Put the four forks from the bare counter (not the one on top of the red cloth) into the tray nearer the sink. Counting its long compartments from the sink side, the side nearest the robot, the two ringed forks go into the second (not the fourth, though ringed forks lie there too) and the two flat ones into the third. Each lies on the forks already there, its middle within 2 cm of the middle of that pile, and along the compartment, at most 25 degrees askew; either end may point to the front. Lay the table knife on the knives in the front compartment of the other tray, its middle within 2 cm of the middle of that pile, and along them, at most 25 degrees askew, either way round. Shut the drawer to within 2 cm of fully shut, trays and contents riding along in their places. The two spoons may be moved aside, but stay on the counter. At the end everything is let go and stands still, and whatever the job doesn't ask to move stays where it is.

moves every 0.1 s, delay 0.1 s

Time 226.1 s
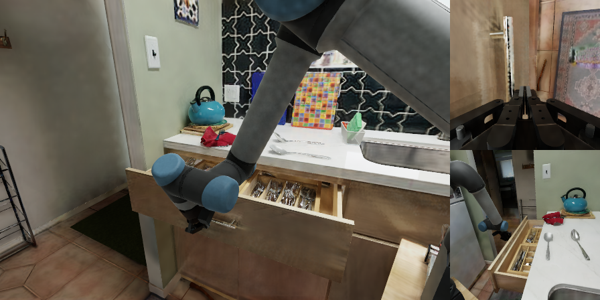C519 R485615398523587545463550422001

R508496523
R508496523
R508496523
R509497523
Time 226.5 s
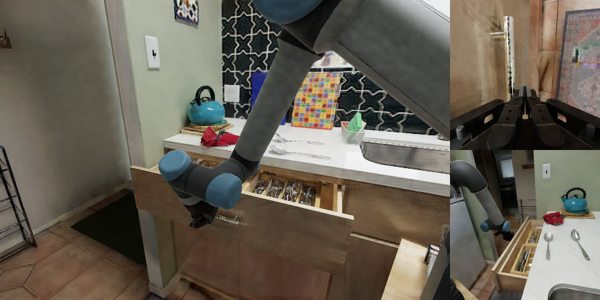C519 R487615402523587545463550422001

R509497523
R509498522
R509498522
R509499522
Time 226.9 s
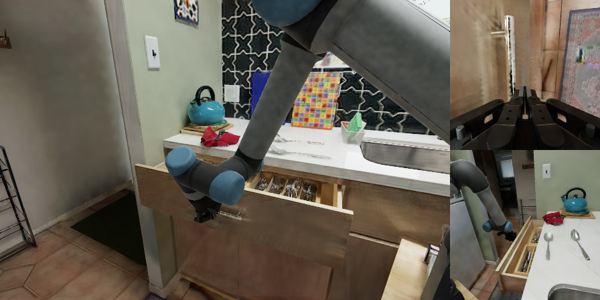C519 R490614408522587545463550422001

R509499522
R509499523
R510499523
R510499523
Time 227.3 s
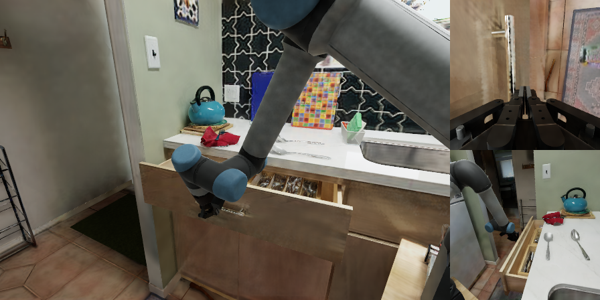C519 R492614413522587545463550422001

R510499523
R509499522
R509499522
R509499522
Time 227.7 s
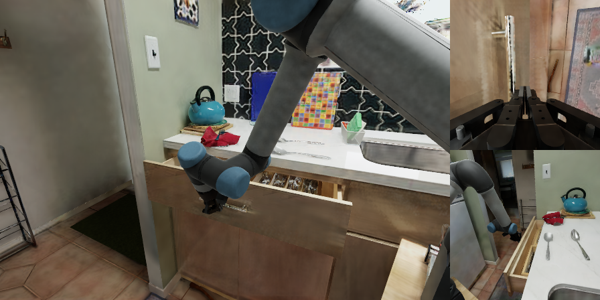C519 R495614419522587545463550422001

R508499522
R508499523
R508499523
R508499524
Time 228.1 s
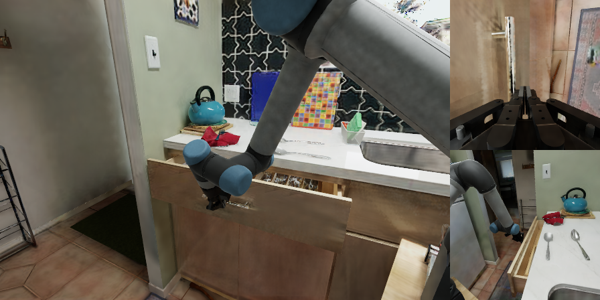C519 R498614424522587545463550422001

R508499524
R508499523
R508499523
R508499523
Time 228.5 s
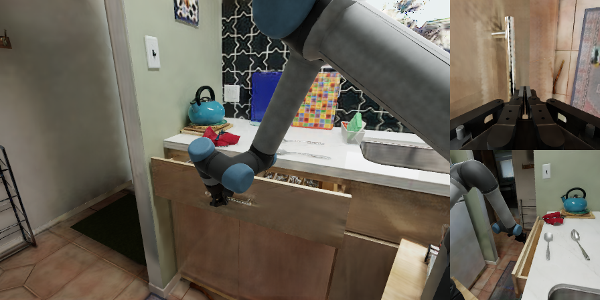C519 R500614428523587545463550422001

R508499523
R508499524
R508499524
R508499524
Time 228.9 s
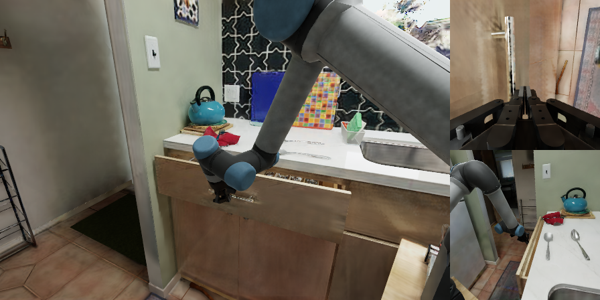C519 R503614434523587545463550422001

R508499524
R508498523
R507498522
R507498521
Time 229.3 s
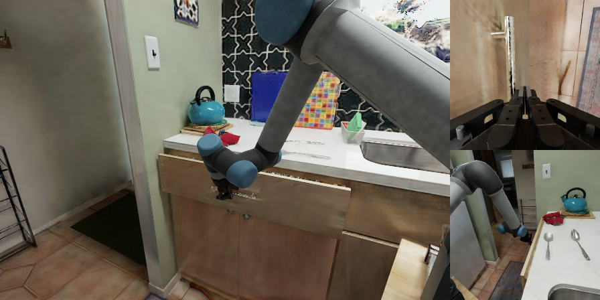C519 R506614439523587545463550422001

R506498519
R505498518
R504498516
R503499515
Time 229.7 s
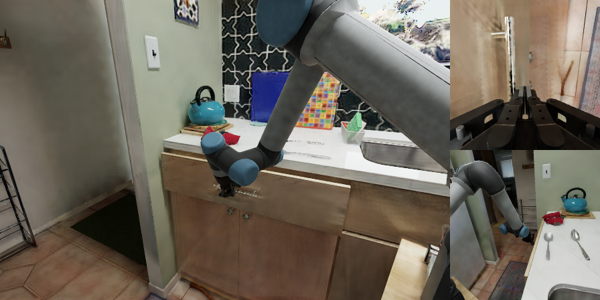C519 R507614443523587545463550422001

R503499514
R502499513
R502498511
R501498510
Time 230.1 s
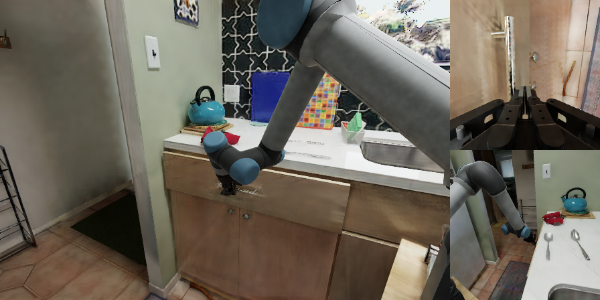C519 R509614446523587545463550422001

R501498509
R501498509
R501498508
R500498508
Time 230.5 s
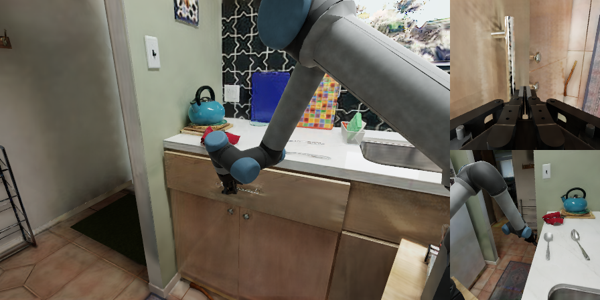C519 R510614448522587545463550422001

R500498507
R500498507
R499498507
R499498506
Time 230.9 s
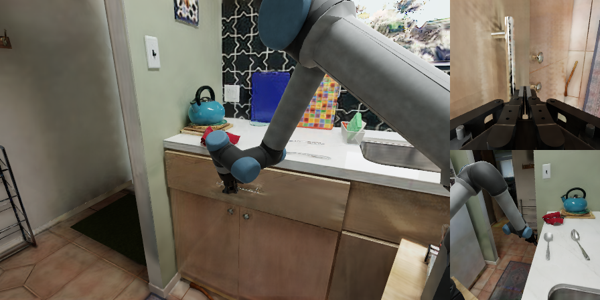C519 R510614449523587544463550422001

R499498506
R499498506
R499499506
R499498506
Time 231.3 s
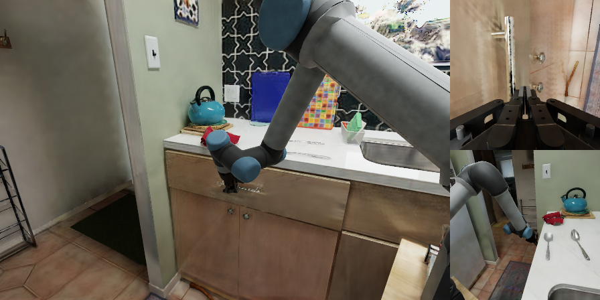C519 R511614450523587544463550422001

R499498506
R499498506
R499498506
R499498505
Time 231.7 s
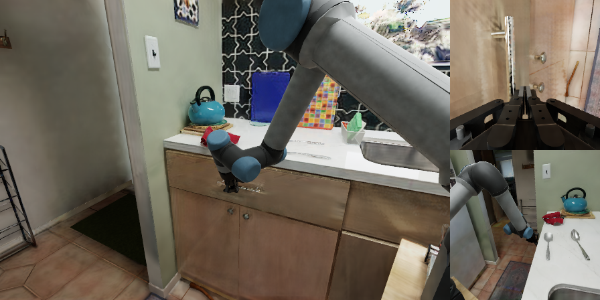C519 R511614451523587544463550422001

R498498504
R498498504
R498498503
R498498503
R498499502
R498499502
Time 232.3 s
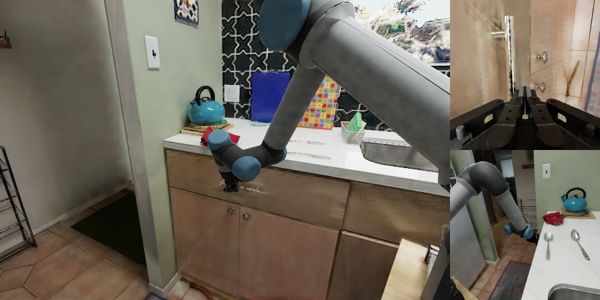C519 R511614452522587545463550422001

R498499501
hold
hold
hold
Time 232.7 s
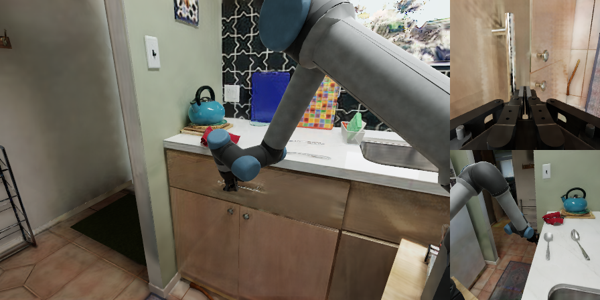C519 R511614452522587545463550422001

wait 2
R488482479
R470448440
R462431419
R468438428
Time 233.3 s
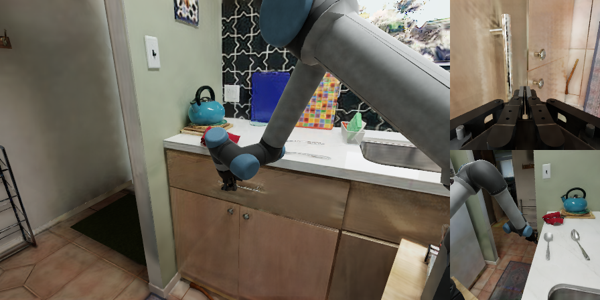C519 R506608445522587545463550422001

R479455447
R489473468
R496486483
R499493491
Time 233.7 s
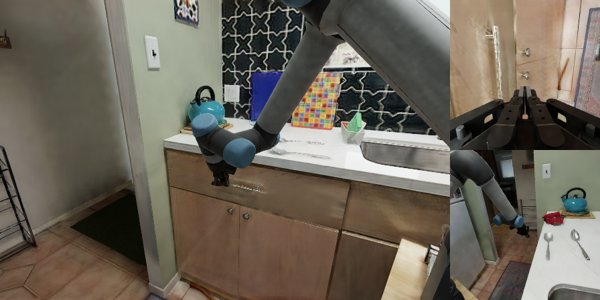C519 R501598434522587545463550422001

R500496495
R501499499
hold
R501502502
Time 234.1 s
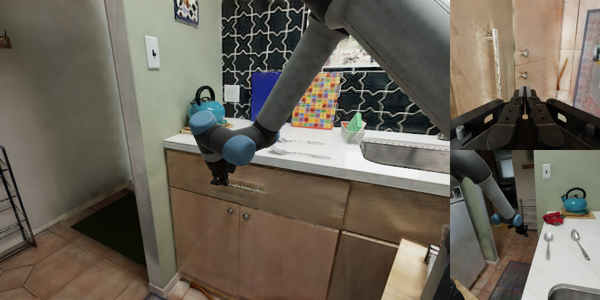C519 R501596431522587545463550422001

R501502503
R501502503
R501502502
R500502502
R500502501
hold
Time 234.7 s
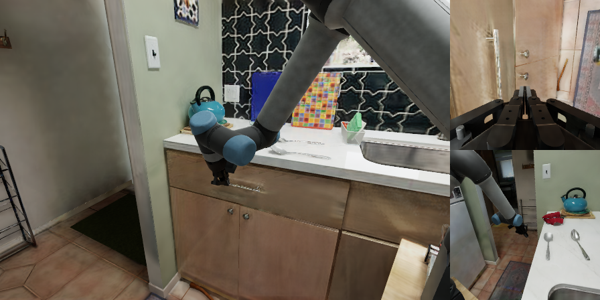C519 R501596432522587545463550422001

hold
R499500501500500501540
R499499500500500501540
R499499500500500501540
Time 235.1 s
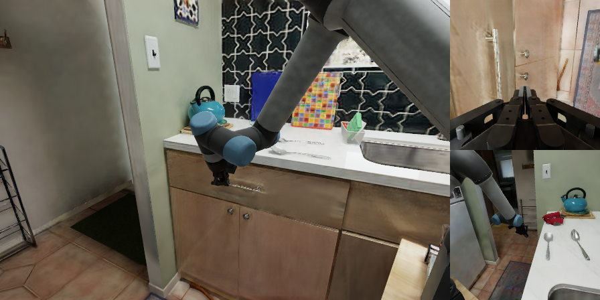C519 R501597432522587545463550422001

R499499500500500500540
R500499500500500500540
R500499500500500500540
R500499500500500500540
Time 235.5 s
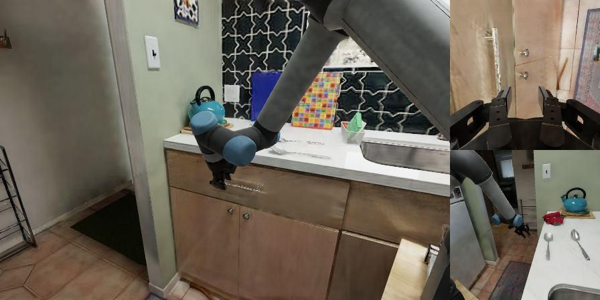C519 R501597432522587545463550422039

R500499500500500500540
R500499500500500500540
R500499500500500500532
R500499500500500500518
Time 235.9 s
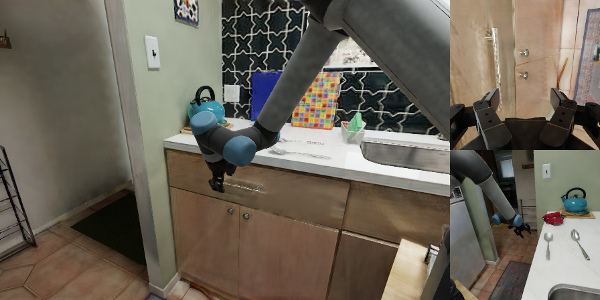C519 R501597432522587545463550422073

R500499500500500500506
hold
hold
hold
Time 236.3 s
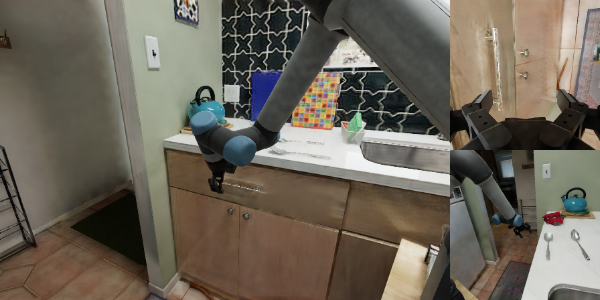C519 R501596432521587545462550422085

hold
hold
hold
hold
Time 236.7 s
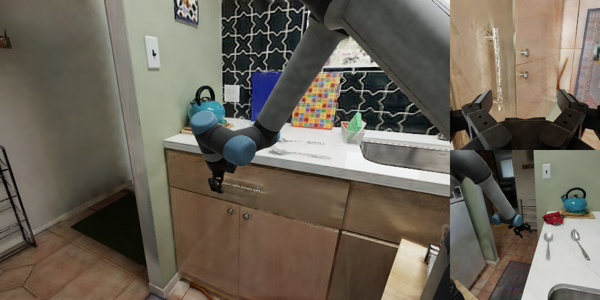C519 R501596432521587545462550422085

hold
hold
hold
hold
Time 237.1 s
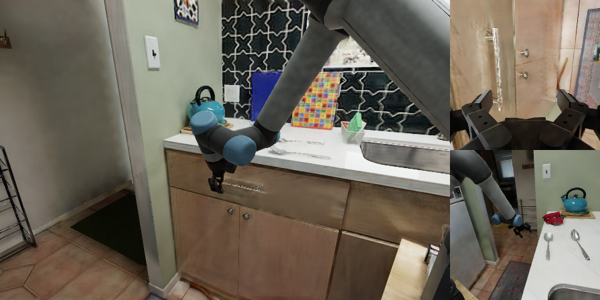C519 R501596432521587545463550422085

hold
hold
hold
hold
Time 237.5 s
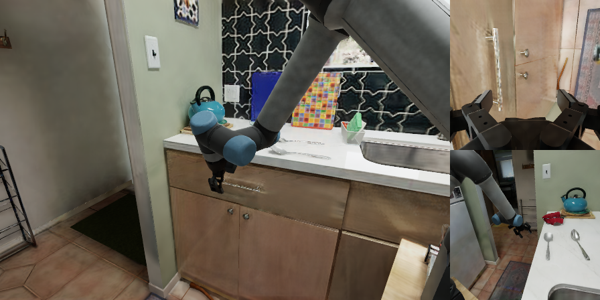C519 R501596432521587545463550422085

done
